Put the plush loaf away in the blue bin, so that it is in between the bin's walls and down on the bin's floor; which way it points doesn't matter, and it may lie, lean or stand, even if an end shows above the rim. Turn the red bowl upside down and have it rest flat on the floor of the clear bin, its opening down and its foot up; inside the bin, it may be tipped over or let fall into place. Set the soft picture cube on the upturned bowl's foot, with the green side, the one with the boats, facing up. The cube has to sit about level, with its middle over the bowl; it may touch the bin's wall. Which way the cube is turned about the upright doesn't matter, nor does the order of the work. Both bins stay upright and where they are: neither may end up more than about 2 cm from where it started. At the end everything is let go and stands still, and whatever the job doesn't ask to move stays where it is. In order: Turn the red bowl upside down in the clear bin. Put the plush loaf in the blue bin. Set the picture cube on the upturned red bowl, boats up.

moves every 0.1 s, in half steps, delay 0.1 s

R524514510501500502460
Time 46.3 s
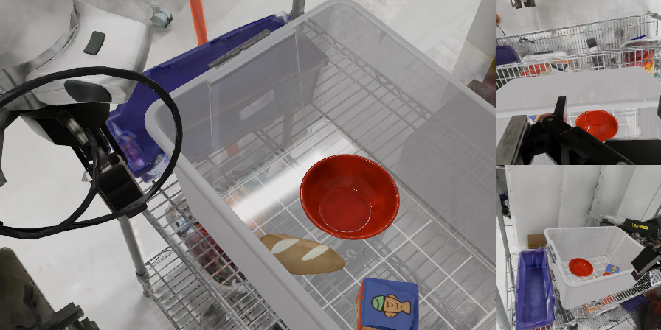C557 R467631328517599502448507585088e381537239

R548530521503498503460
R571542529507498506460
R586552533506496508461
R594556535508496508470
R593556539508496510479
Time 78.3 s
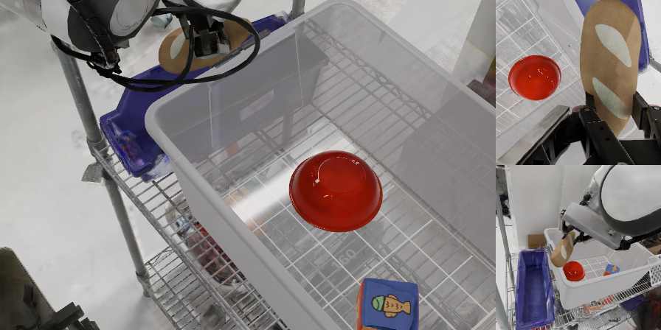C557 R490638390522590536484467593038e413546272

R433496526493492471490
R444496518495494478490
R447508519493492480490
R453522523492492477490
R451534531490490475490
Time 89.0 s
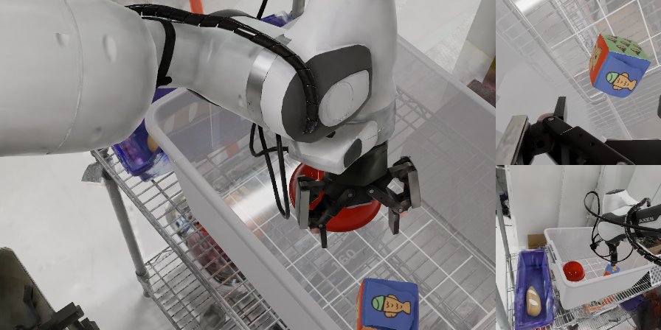C557 R536678334512594467599492514088e437573290

R556566517499520504500
R548562521501516502500
R541556523501514502500
R538550522501514502500
R536548522501512502500
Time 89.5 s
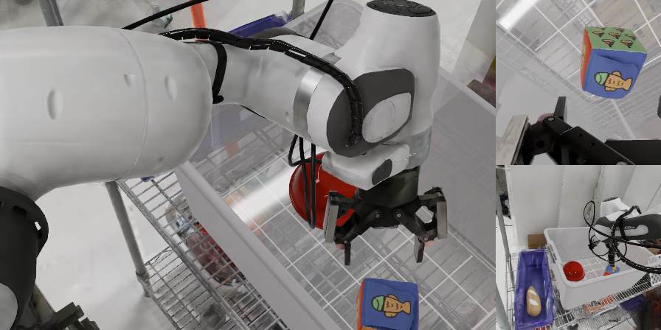C557 R544686330507592461600493499088e445587293

R531546523503510503500
R527546524505508503500
R523544523505506503500
R521542522505506503500
R519540522505506503500
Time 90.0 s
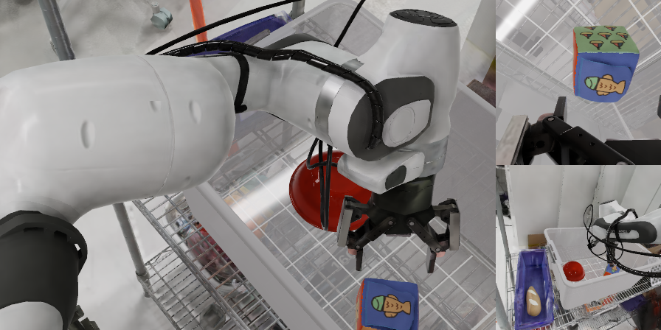C557 R548690329504591459599492492088e449596293

R517540523505504503500
R514536524507502504500
R510534525507500504500
R506530524507500504500
R504528526507498504500
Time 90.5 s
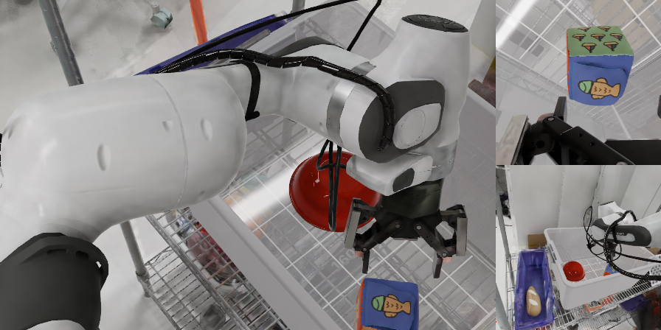C557 R550692329502590457599492489088e451603293

R502528525507498504500
R500528523509498504500
R503524519507498504500
R506512516506496502500
R509498515504496499500
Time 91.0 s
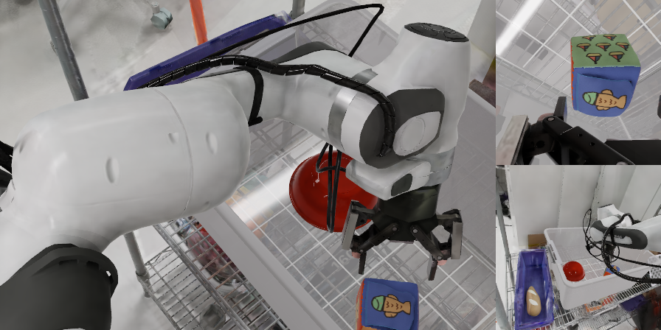C557 R550696330500591459599494487088e452607293

R505490512
R502488509
R499492504
R496496499
R497498497
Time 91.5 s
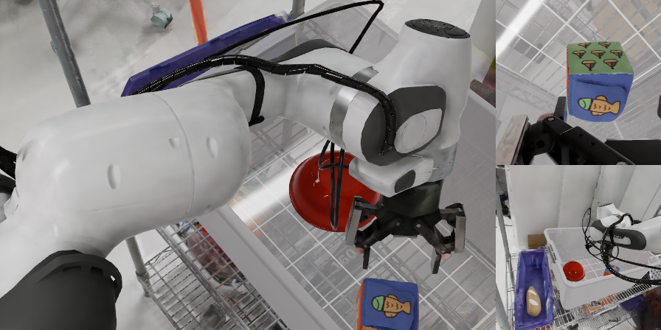C557 R551695332502592461599493489088e453609292

R495500497
R497498497
R497498497
R497498497
R497498497
R496498499
R496498499
R496498499
R497498497
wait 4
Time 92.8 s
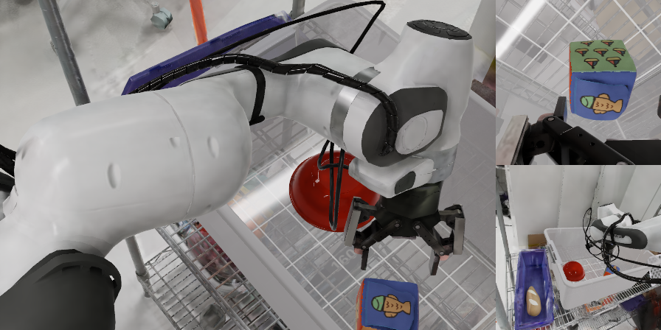C557 R550695331501592461599495489088e453608292

hold
R503502503
R503502503
R503502503
R506502502
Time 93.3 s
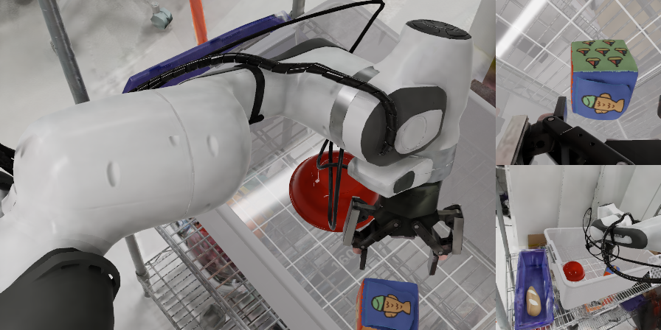C557 R550695332500592461599495489088e452608292

R506502502
R506502500
R506502500
R504528486
R500548475500502500500
R496558468
R494556467
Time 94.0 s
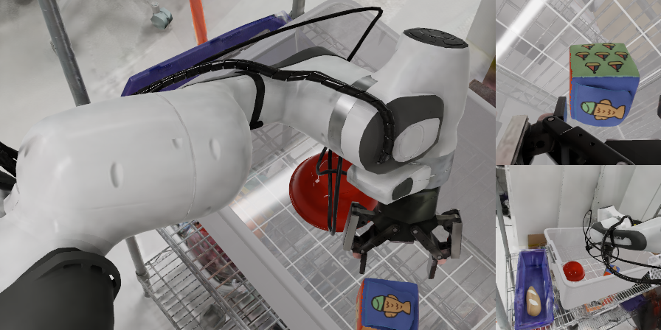C557 R550699331501592461599494489088e452608292

R495548472
R495538478
R496530482
R497520487
R499514489
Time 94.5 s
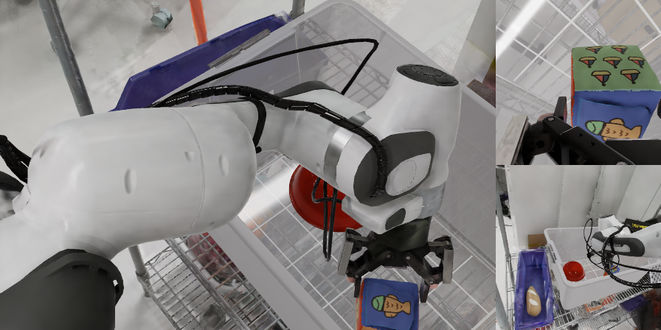C557 R549708326500592460599495489088e452608292

R501514490
R501514490
R501516490
R501516488
R501512490
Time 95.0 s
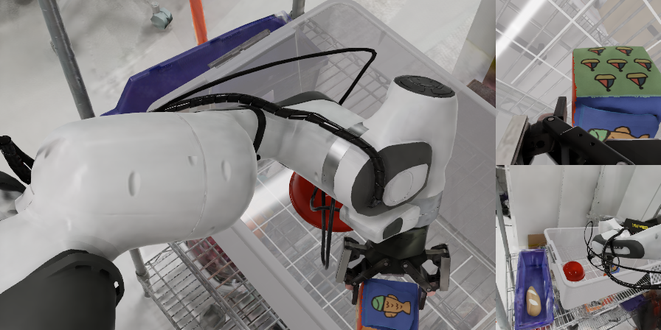C557 R549711325500592460599495489088e452608292

R502508492502504499460
R503504497502504499460
R503500497502504499460
R501500498502504501460
R501500496502504501460
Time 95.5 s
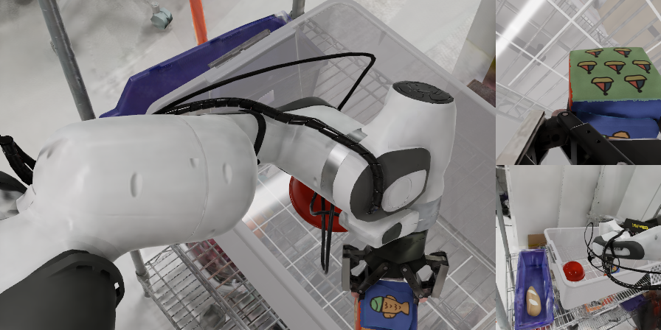C557 R549712324501592461599495489070e452608292

R501500498502504501460
R499500498502504501460
hold
R497500503
R497500503
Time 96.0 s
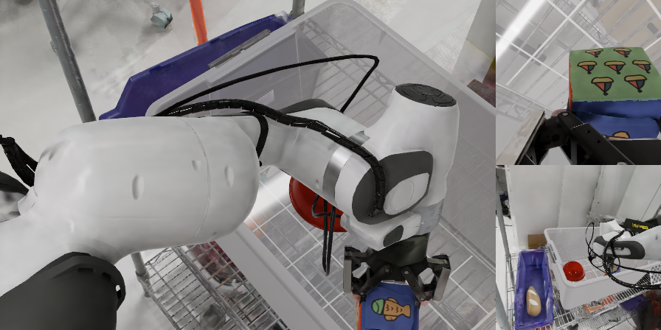C557 R549712324500592461599495488070e453608292

R497500503
R497500503
hold
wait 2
R497478503510498503490
R498454506520494503490
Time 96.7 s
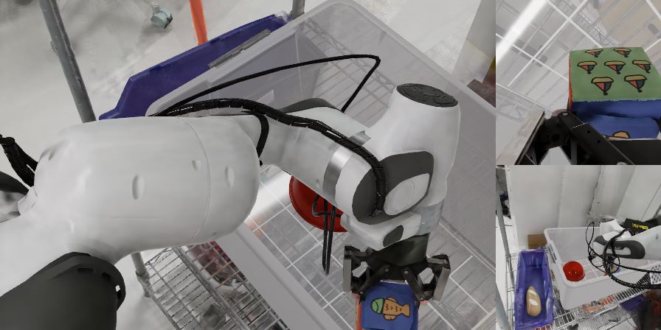C557 R549712324500592462599495487070e453606291

R495442511533490507490
R491436512545486510490
R483436516550484513490
R478440519553482512490
R476444529553482512490
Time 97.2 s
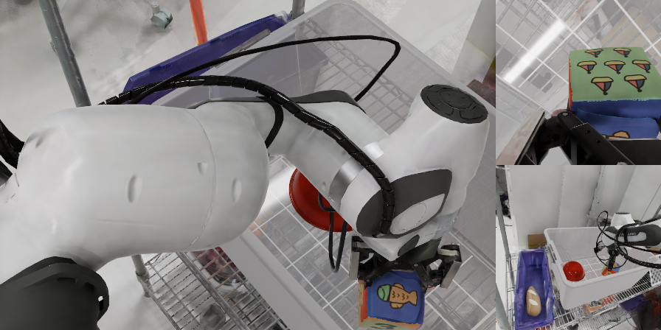C557 R550704329498599484600500491070e453593286

R474448535553480510490
R476450545552480507490
R479452550552480505490
R481454557552480505490
R482456561553482503490
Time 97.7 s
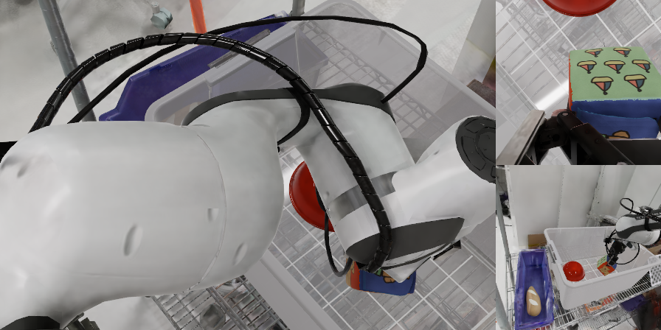C557 R545694339492598519600508502070e454581276

R486458569553482503490
R488462571553482503490
R498474549537486501490
R501480550535488499490
R503484561539488500490
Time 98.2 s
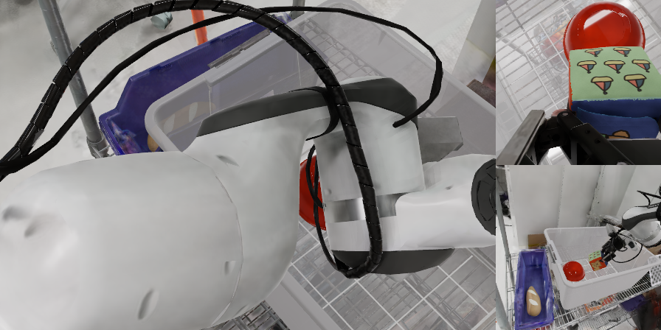C557 R540686353485587547599510514070e456579270

R507490553535490499490
R511498561537490499490
R515504568539490500490
R521506561537492499490
R527516569539492500490
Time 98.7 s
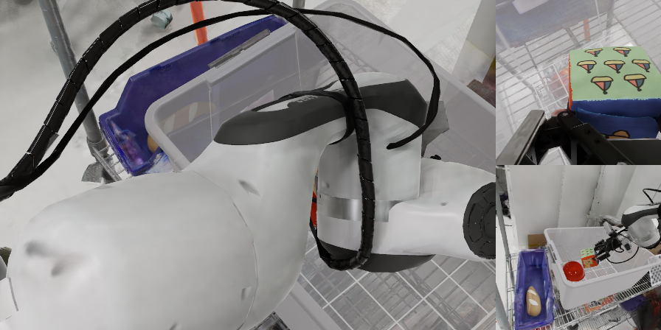C557 R534683366479574564597508523070e458582267

R532522575543490501490
R535524563539492500490
R537540549537492501490
R538548530532492502490
R538550520529494501490
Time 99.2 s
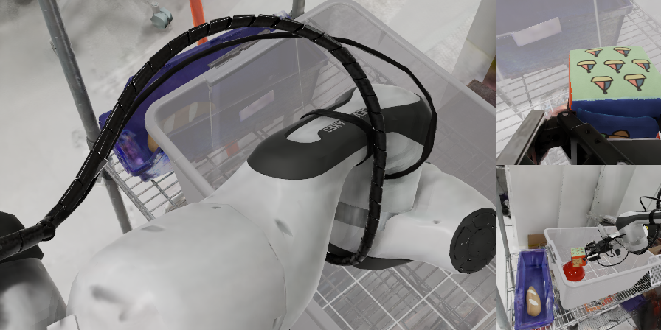C557 R532686380474560576596504529070e463593268

R540546513526494503490
R540536506520496501490
R538530497515498500490
R537526491511498499490
R534526488509498498490
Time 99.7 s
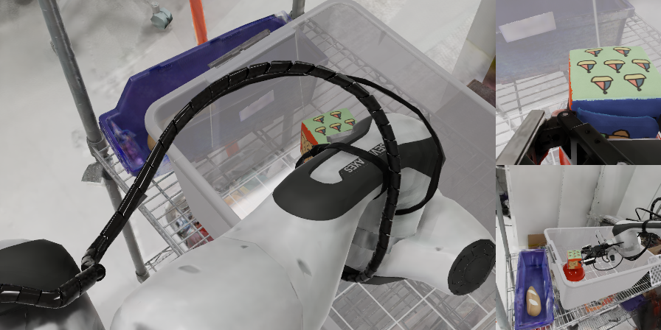C557 R533693384471552581595502532070e465604269

R530522487506498500490
R528526487506500500490
R526528486
R526528486
R526526486
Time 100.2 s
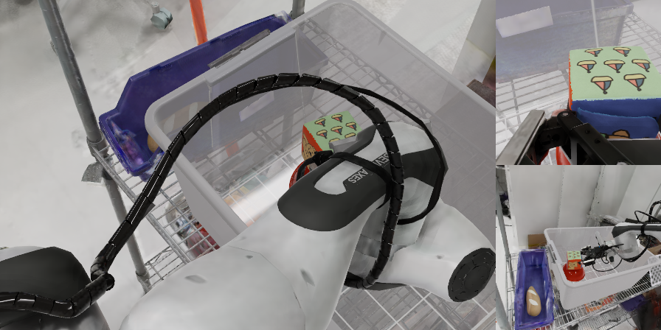C557 R534695384471550581595503532070e466608269

R528522487
R528518487
R528516487
R526514486
R524514486
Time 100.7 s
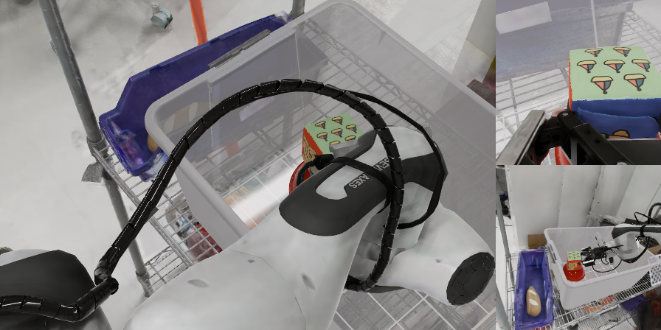C557 R534696384471550582595503532070e466609269

R526512486
R526504488
R525494492
R520494493
R511494497
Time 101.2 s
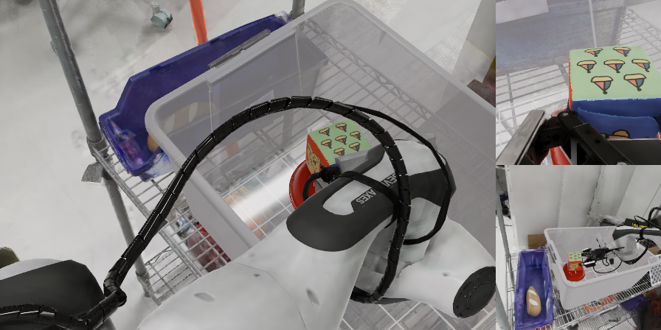C557 R536699382471548583595502532070e466613269

R501496502
R497496503
R495498503
hold
hold
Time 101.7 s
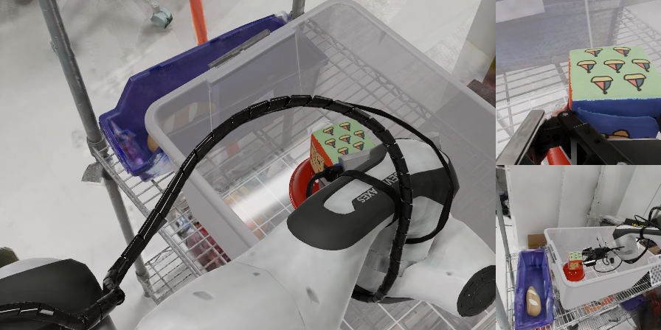C557 R537698383471549583595501532070e466613270

hold
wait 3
R499498498500500500519
R499498498498500499519
R499498498498500499519
R499498498500500500512
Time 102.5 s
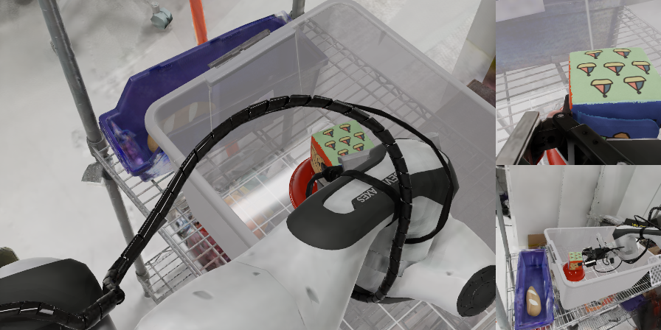C557 R537698383471549582595501532080e466613270

hold
hold
hold
hold
hold
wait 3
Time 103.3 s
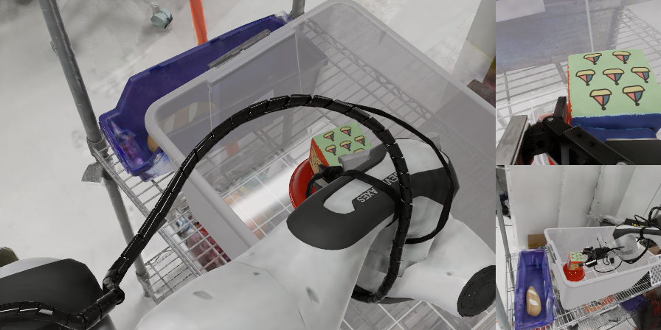C557 R537698382471549582595501533088e466613269

R506472483
R512446468
R515412458
R512386455
R501366465
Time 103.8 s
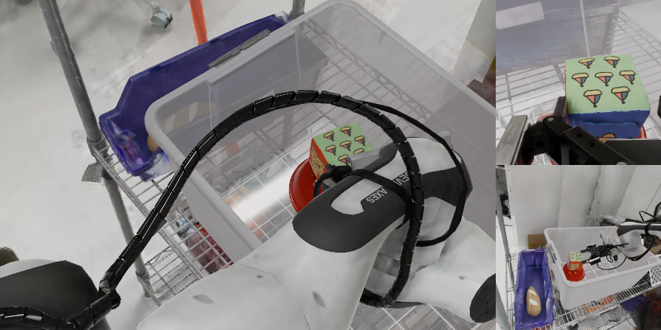C557 R540691378473549583595500532088e466607267

R492356477
R486396490
R482440499
R482480504
R484500504
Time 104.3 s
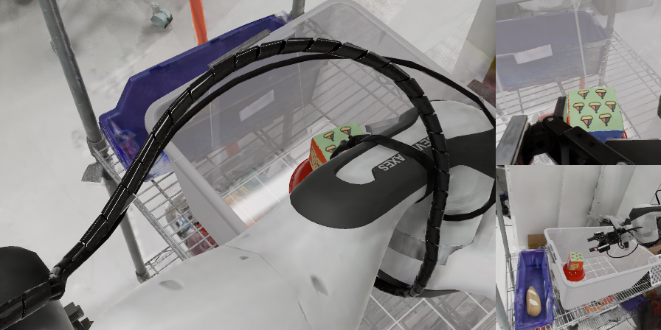C557 R541670374473550582595499532088e465593262

R492504506
R497500505
R500496506
R502494507
R502496507
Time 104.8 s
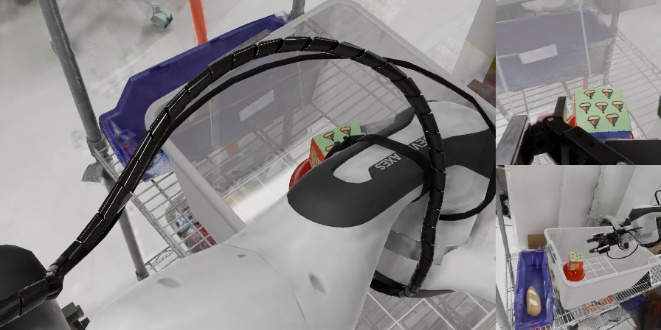C557 R540671374472550582595500532088e464592262

R503496505
R503498503
R505500503
R506500502
R505500503
R503502503
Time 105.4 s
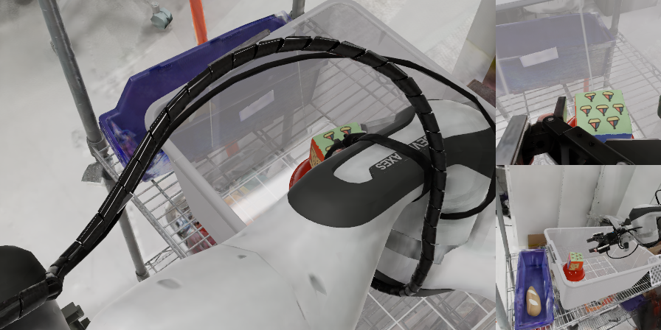C557 R539671374471549582595501532088e464592262

R503502503
hold
hold
hold
hold
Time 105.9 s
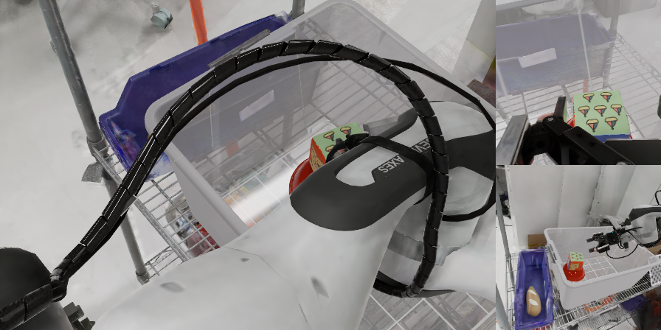C557 R540671375471548583595501532088e465593262

hold
hold
hold
hold
hold
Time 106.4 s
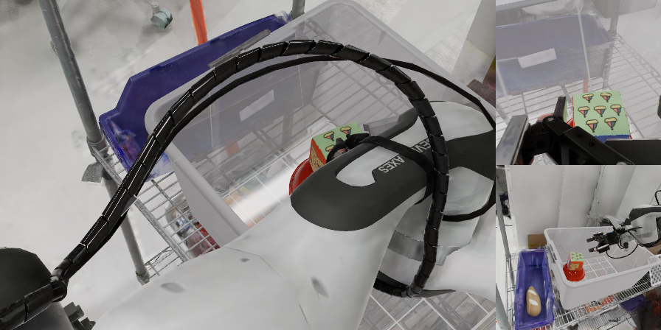C557 R540671375471548583595501532088e465593262

hold
hold
hold
hold
hold
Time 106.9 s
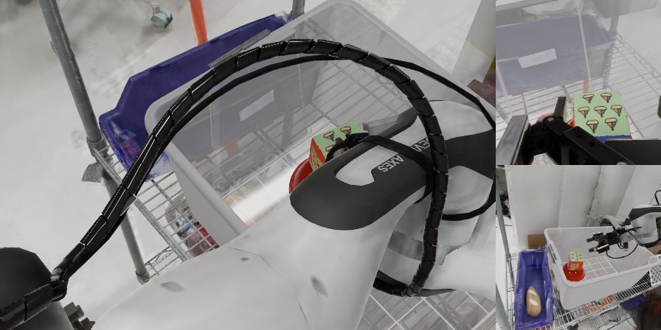C557 R540671375471548583595501532088e465593262

hold
hold
hold
hold
hold
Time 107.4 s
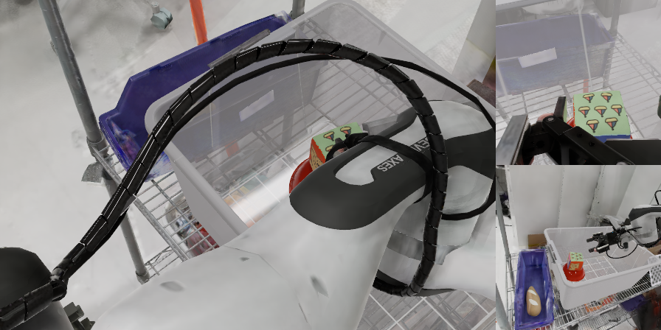C557 R540671375471548583595501533088e465593262

done
